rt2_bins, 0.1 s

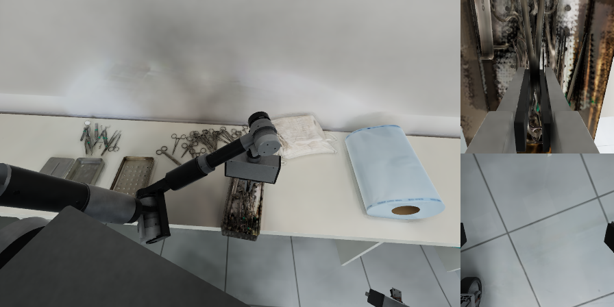R 466 -430 -210, 34 1 -94, 0 -100 -1, 82. L 512 132 90, 0 1 -100, 27 -96 -1, 5. Base. Head 25 50. Camera 139 34 723, 58 26 -77, 43 -90 2

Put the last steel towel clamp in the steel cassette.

0 128 128 128 128 128 128 0 128 127 124 127 128 128 252 128 128 128 128 128
